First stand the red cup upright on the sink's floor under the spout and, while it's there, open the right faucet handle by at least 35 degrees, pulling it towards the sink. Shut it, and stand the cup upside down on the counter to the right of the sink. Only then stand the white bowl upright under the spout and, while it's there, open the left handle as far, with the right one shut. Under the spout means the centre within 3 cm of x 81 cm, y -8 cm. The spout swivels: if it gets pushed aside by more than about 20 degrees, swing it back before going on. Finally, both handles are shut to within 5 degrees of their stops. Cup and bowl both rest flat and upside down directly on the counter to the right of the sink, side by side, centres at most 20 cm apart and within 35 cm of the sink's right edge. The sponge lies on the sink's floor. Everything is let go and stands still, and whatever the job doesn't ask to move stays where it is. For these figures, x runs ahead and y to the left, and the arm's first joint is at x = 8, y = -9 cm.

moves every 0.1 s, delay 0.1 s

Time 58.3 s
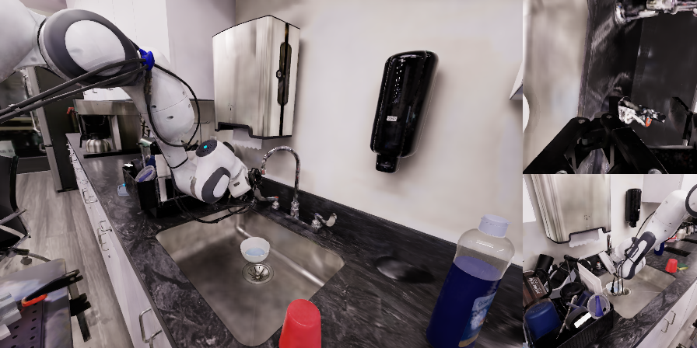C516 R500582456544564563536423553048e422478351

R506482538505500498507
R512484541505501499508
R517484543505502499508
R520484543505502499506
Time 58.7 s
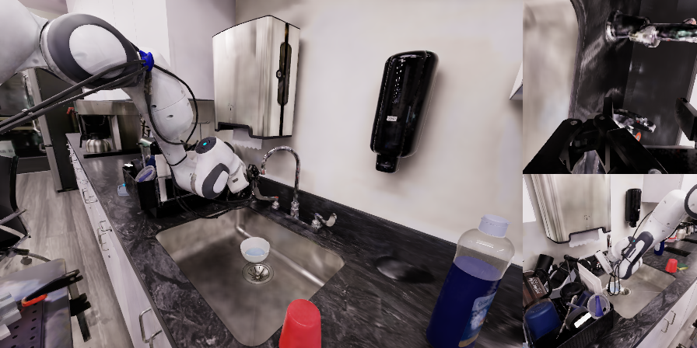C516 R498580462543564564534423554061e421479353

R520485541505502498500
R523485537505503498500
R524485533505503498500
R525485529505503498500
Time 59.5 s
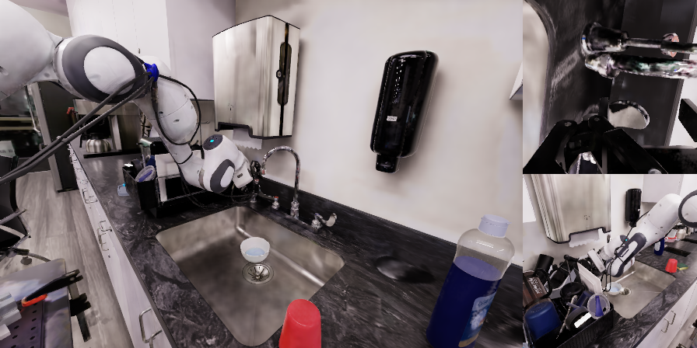C516 R500579472542563565534422553064e421484357

R519490522504503499500
R517491520504503499500
R515492518503503499500
R513492516503503499500
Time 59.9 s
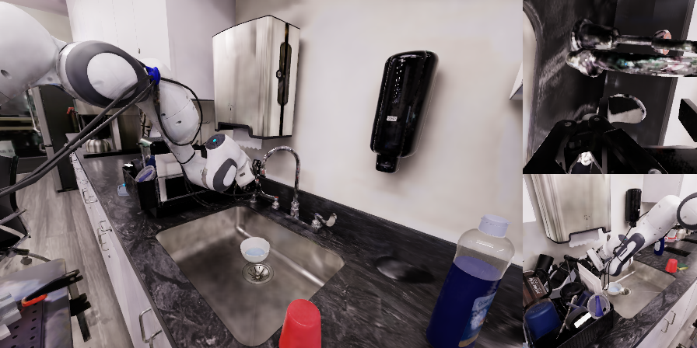C516 R502578474543562565533422553064e421486357

R512493515503503499500
R512493514503503499500
R512493514503503499500
R511492513503502499500
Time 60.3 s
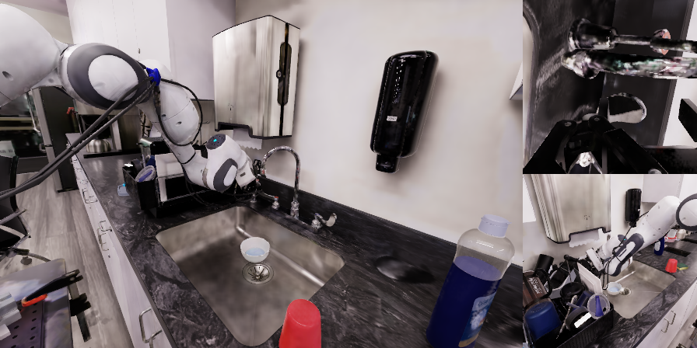C516 R503579474543562565534422552064e421487358

R510490512503501499500
R508489509503501499500
R508489508
R508489508
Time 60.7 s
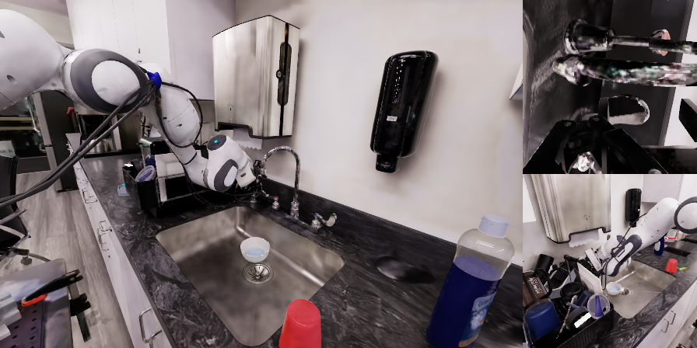C516 R504579476544562565535422552064e421488359

R496486492
R485483477
R474481460501501500500
R464479444499501501500
R459478426492503506507
R456477412486505511507
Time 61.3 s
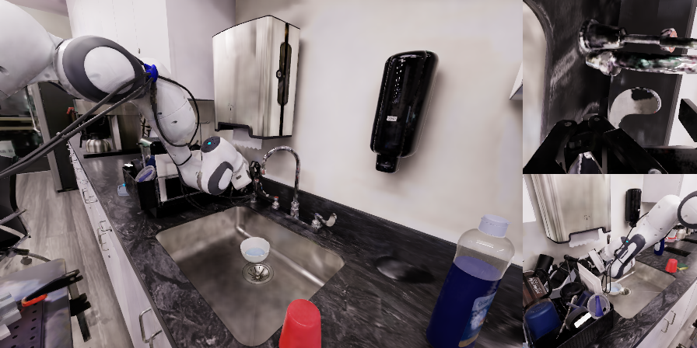C516 R499579469544562565535422551064e419482357

R456477402480506515512
R454478395477507518506
R460479390477508519509
R466481388479509518500
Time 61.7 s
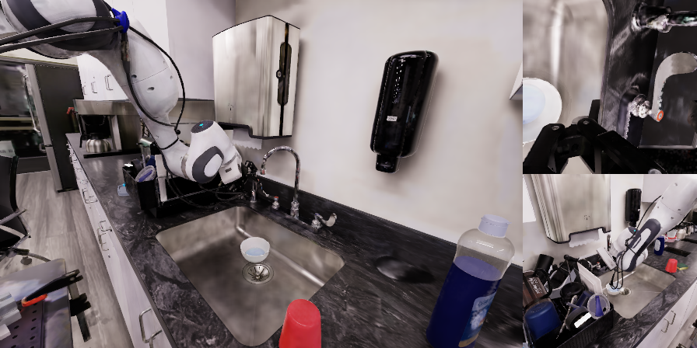C516 R492577447538578550548437561078e413464348

R478483389482509516505
R486485393486509515500e470455448
R497486398489509512500e475464453
R504486403491508510500
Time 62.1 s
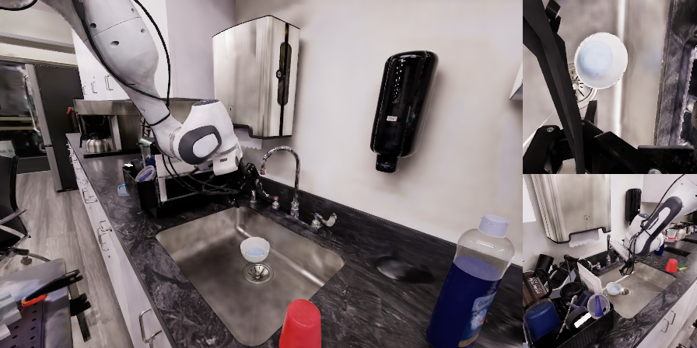C516 R490575417528591530565459563083e407450334

R511486406493508509500
R515486407494508508500
R518486409495508508500
R518487411495508507500
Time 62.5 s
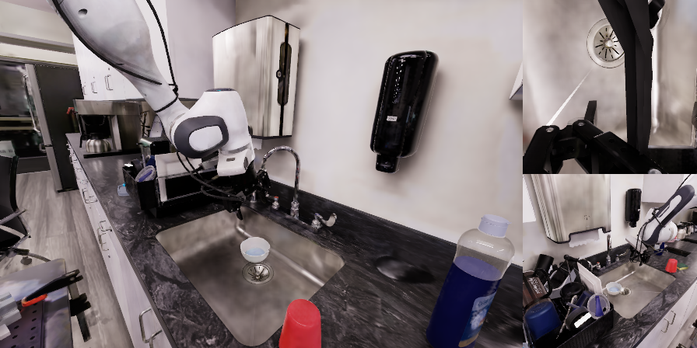C516 R498573391522595521576470557083e405445325

R518487413495508507500
R518487415495508507500
R520487417495508508500
R523486418495509508500
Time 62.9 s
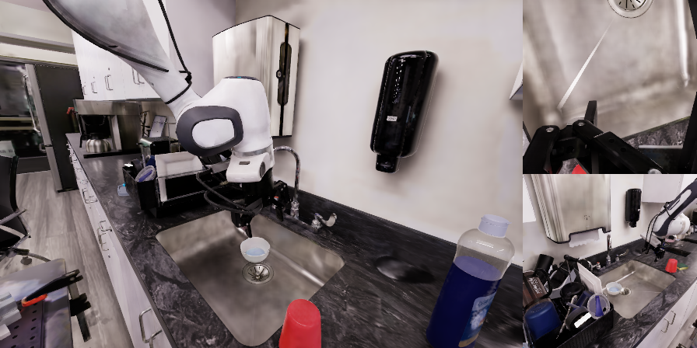C516 R506571364516598513585480549083e406443318

R525487419495509508500
R526488419495508508500
R528491419495508507500
R530494418495508508500
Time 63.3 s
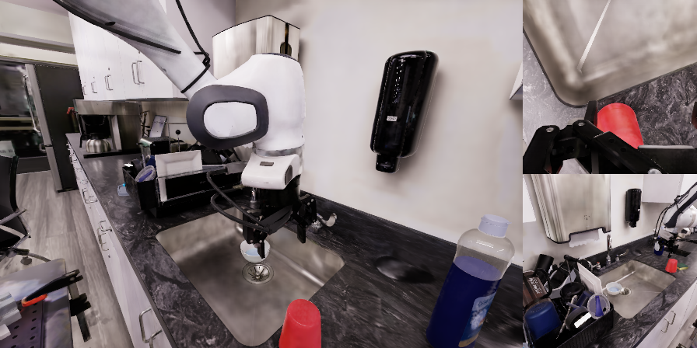C516 R514568339509599507592489538083e408444313

R532506419495507507500
R533515420495506507500
R531537430495504506500
R528554440496502505500e547537498
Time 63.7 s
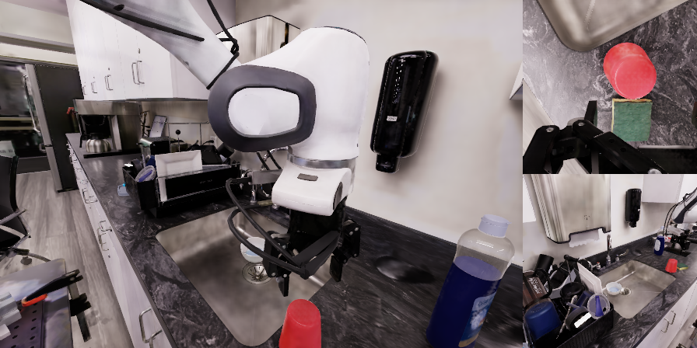C516 R523568315503600503596496528083e415448310

R523560455498500503500e544538499
R519558468
R517544478
R515531483500497498500
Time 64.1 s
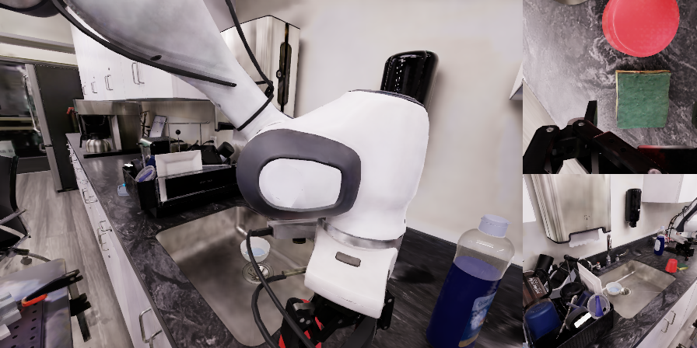C516 R528585302498600500597502526083e427458310

R511515488501497498500
R508504492501498498500
R505498494501498498500
R503496496501498498500
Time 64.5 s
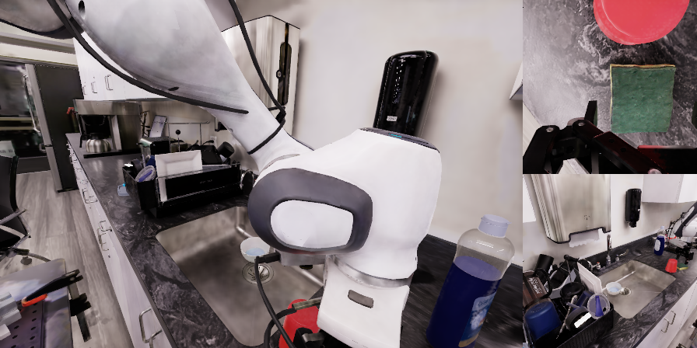C516 R531592299498600499596502526083e432463310

R501497496
R500498495
R500498496
R500498497
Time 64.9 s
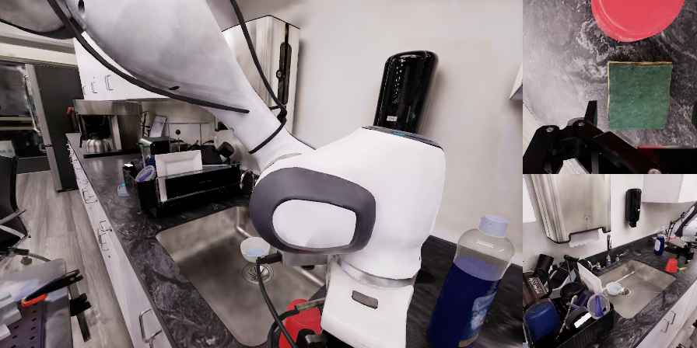C516 R531592298498600499596502527083e432463309

R499498500
R498498501
R497498502
R497498502
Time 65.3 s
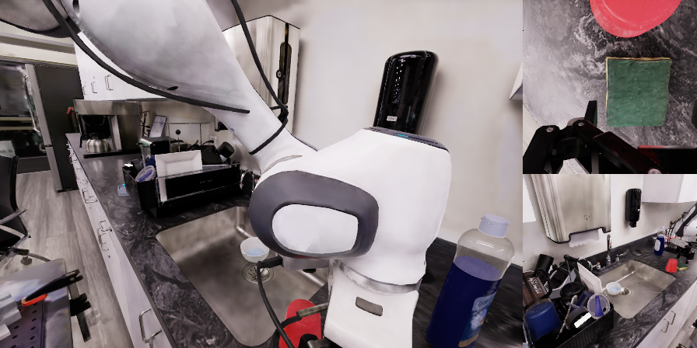C516 R532592298499600500596501528083e432463308

R496498501
R496498500
R497499499
R498500499
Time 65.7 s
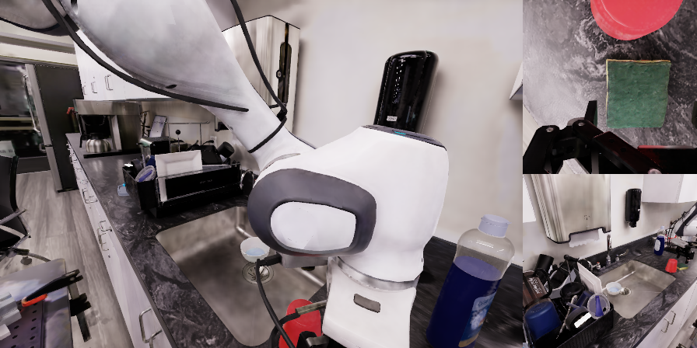C516 R532591298499600500596500528083e432462308

hold
hold
hold
hold
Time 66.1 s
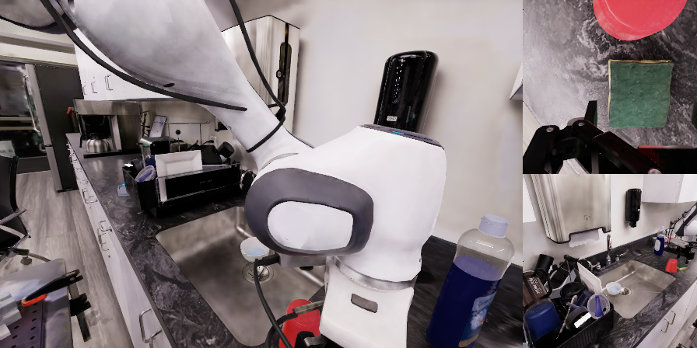C516 R531591298499600500596500528083e431462308

hold
R501505499
R501509499
R501514499
R501518499
R502521499
R503523499
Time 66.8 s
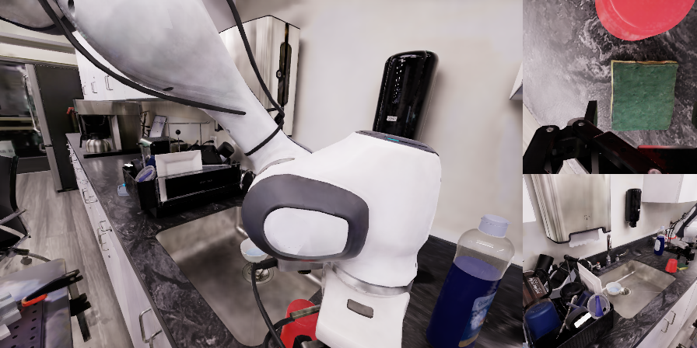C516 R530593298499600500596500528083e432462308

R504523499
R505523499
R505523499501501500500
R506523499
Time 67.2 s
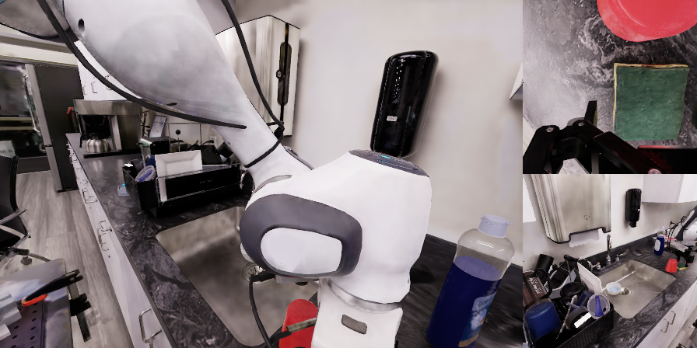C516 R530598298499600499596501528083e433465309

R507518500
R507513501
R508509502501501499460
R508506502501501499460
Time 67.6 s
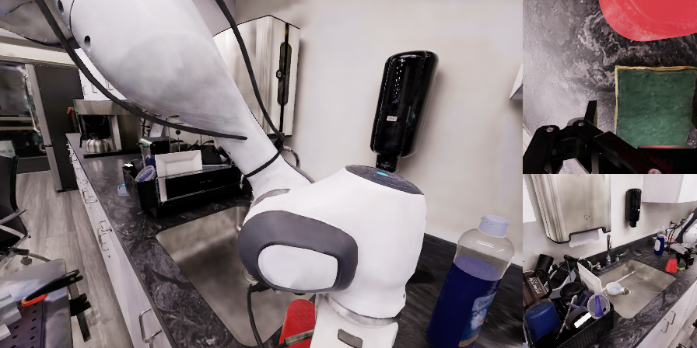C516 R529602297499600499596501528082e435466308

R508506502501501500460
R507506502501501500460
R506506502501500500460
R505506501501500500460
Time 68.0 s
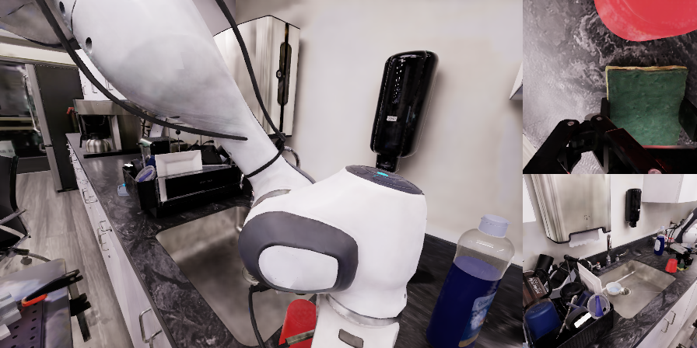C516 R530602297500600499596500527061e435467308

R504506501501500501460
R502505500500500501460
R501504500
R499503500
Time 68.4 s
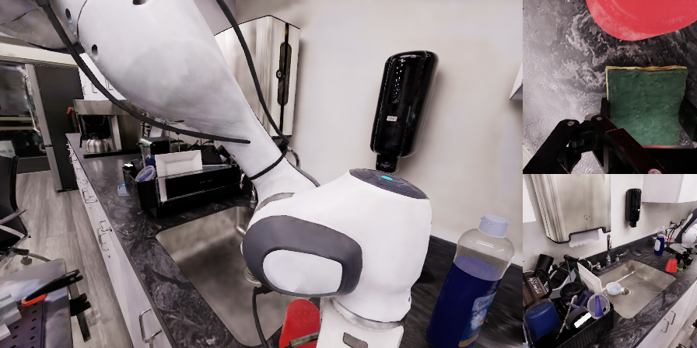C516 R532602297501600500596500527061e436468308

R499503500
R498503500
R498475500
R498447500
R495421502
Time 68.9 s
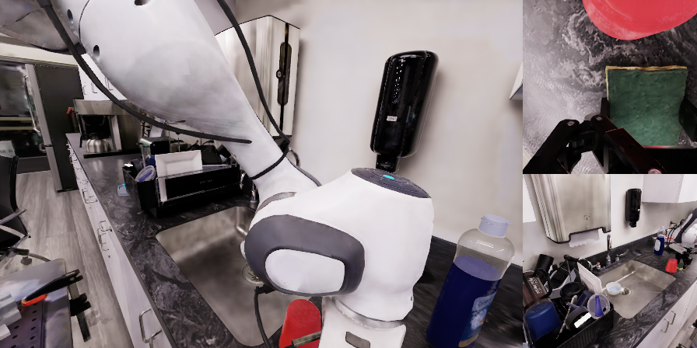C516 R533601298501600500596499527061e435467308

R490401503
R475413525
R462434546
R450464565497500503490
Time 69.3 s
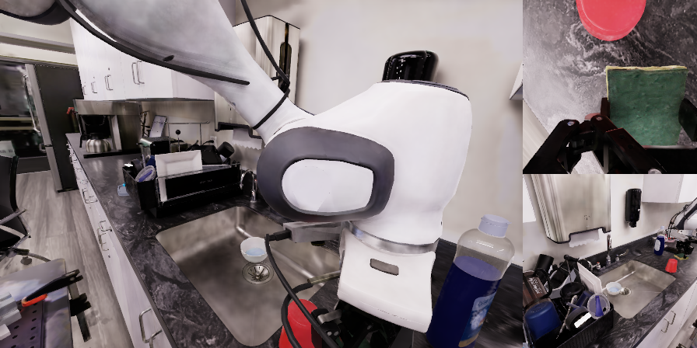C516 R535579302502600503596497527061e428459309

R443485574497500503490
R440494576496501503490
R443495573496501501490
R446494571497501499490
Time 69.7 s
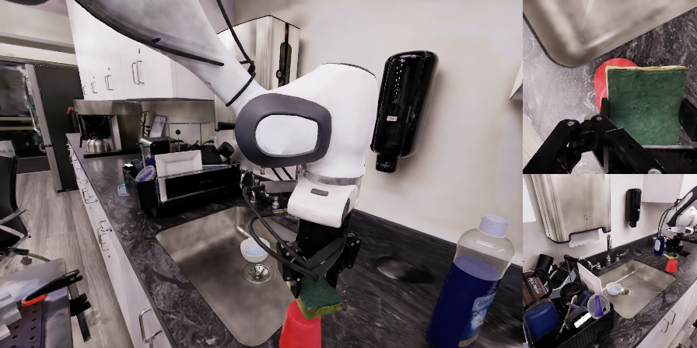C516 R524575327499600503596500528061e420452315

R448494570497501499490
R450504566497498499490
R453515563497495498490
R460537548497489498490
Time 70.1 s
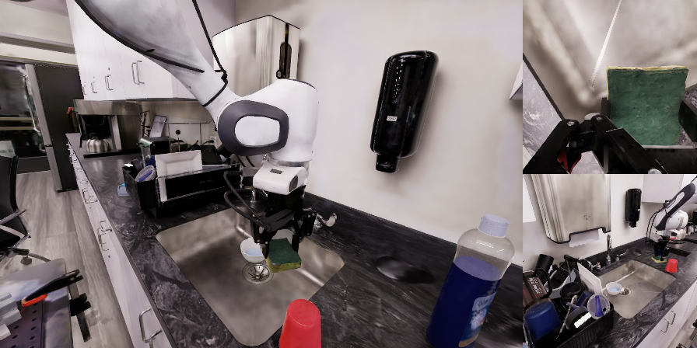C516 R511576353498600503595501530061e415450322

R467556535497485498490
R477574517497480498490
R486585506497477498490e529536526
R491590499497474498490e534544525
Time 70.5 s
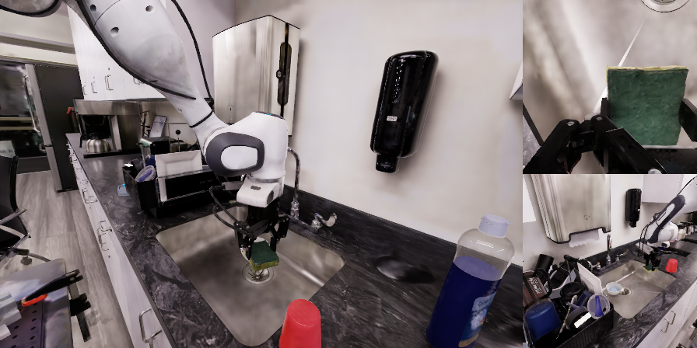C516 R502593367498600503590500544061e418455328

R494590499498474498490
R496588503499474498490
R498586506499474499490
R502572505499481499490
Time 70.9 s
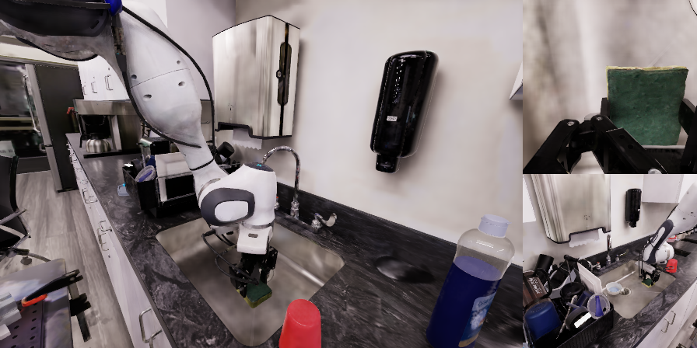C516 R498621367499600501576501565061e428469335

R505558503499487499490
R508533502500492498490
R508513502500495498490
R507500501500496498523
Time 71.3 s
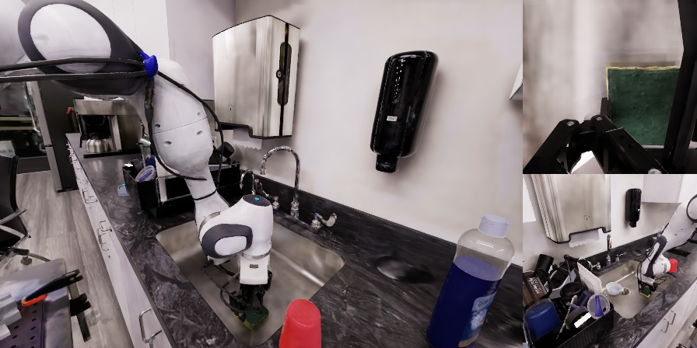C516 R497639368498600501568501573061e435483338

R506500500499497498523
R503500499499497499523
R502499499499497499517
R501498499499498499508
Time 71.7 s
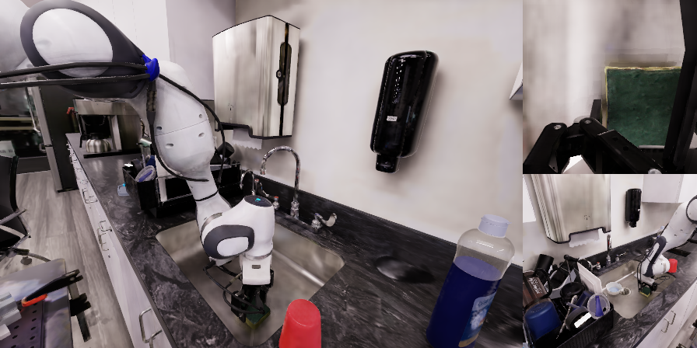C516 R499640368499600501567500574080e436484338

R501497499
R500497500
R499497500
R499497500
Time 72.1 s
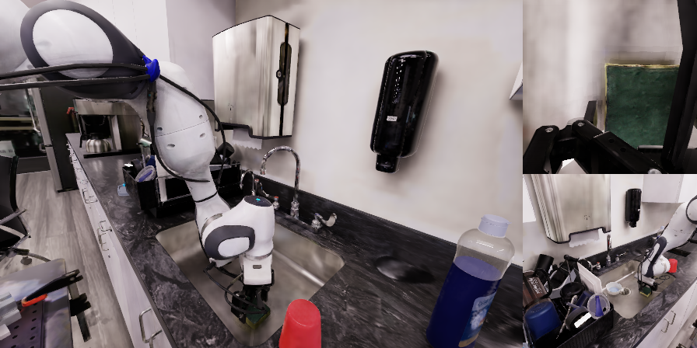C516 R499640368500600500565500576084e436484337

R499497499
R499497499
R499497499
R498470501
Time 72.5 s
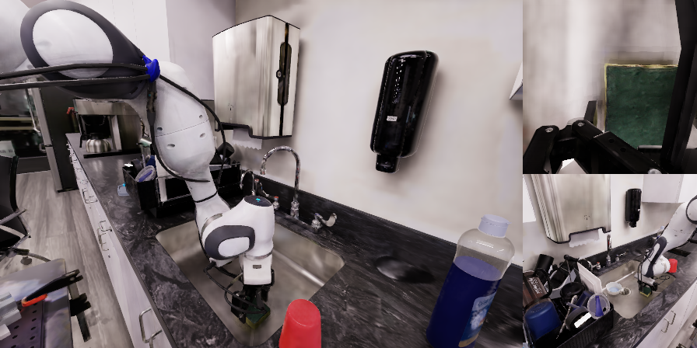C516 R499640368500600500566500575084e436483337

R498444503
R490435524503500497492
R478436543505500496492
R466452562507500495485
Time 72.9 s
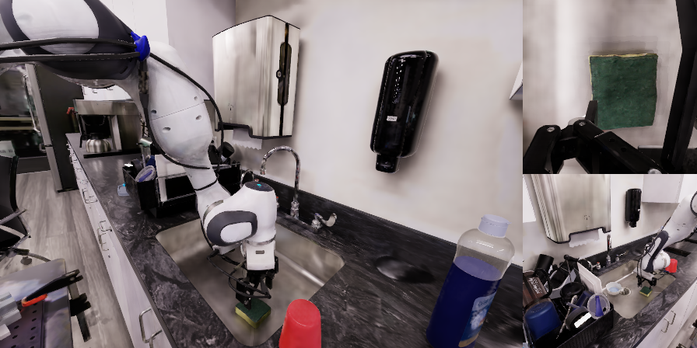C516 R502628373504600503566495575079e433477337

R461469574508500494492
R462482578510500493483
R466489578510500492491
R473492566509501493487e477502530
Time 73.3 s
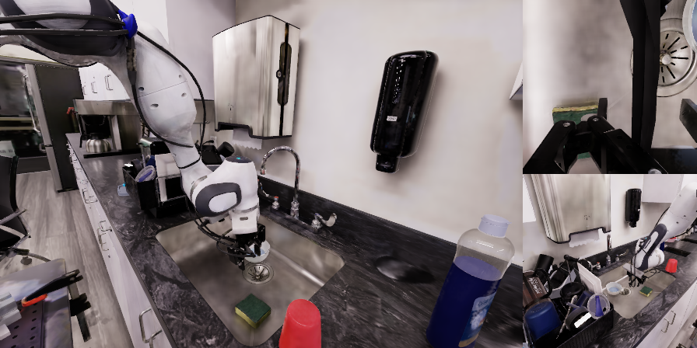C516 R494617397511599513564483575061e425470341

R479494556508502493495
R486497540506502495493
R493500527504502496500
R499503512502502497500
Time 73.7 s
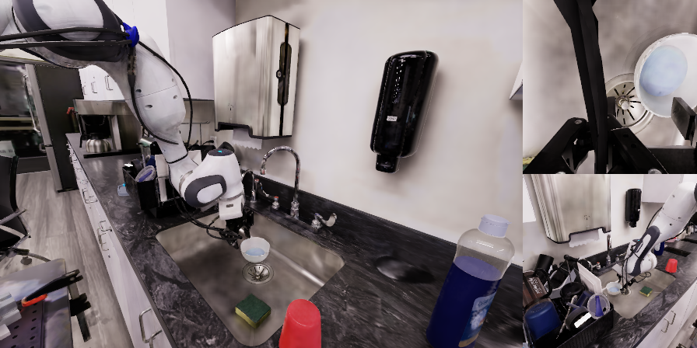C516 R486613415517596522562473573051e419470348

R503505503
R504507499
R503507499
R502507499
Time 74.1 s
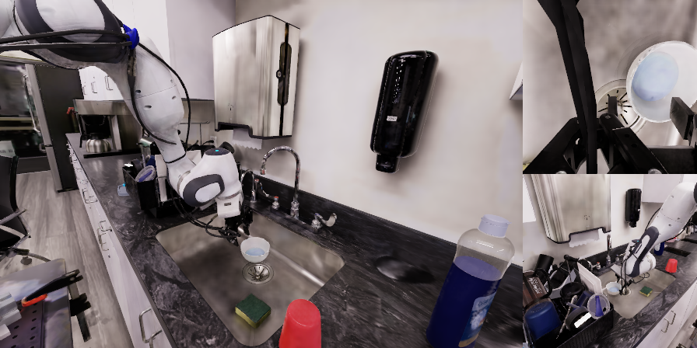C516 R486612417518596523562471572049e418470349

R501506501
R501504502
R502502502
R502500501
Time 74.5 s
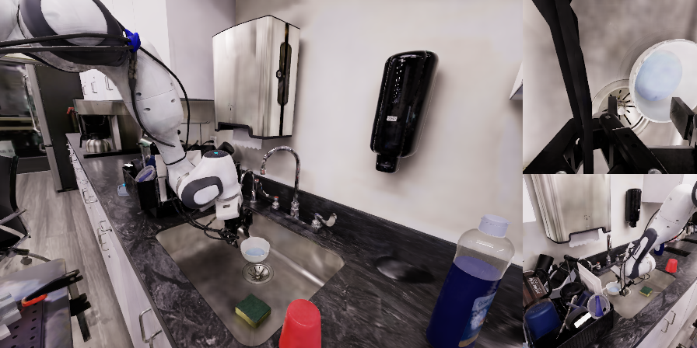C516 R486614417519596522564471571049e418471351

R502499500
hold
hold
hold
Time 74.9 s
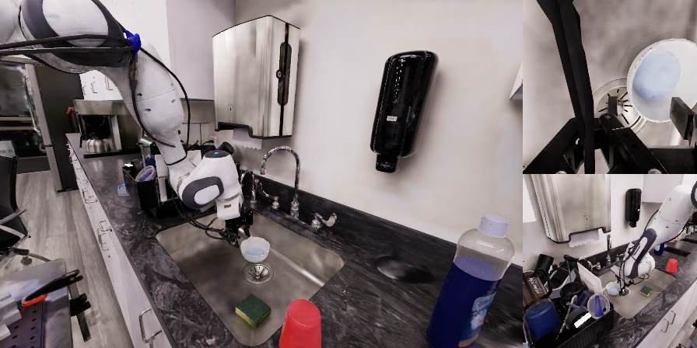C516 R487614417520595522563470572049e418472351

hold
R501510502
R503521504
R505530506
R507536509
R509538511
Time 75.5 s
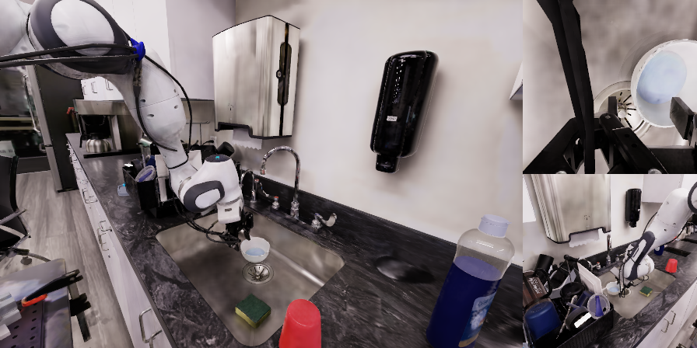C516 R487619417519596522563471572049e419475353

R510538512
R510537513
R510536513
R508525511
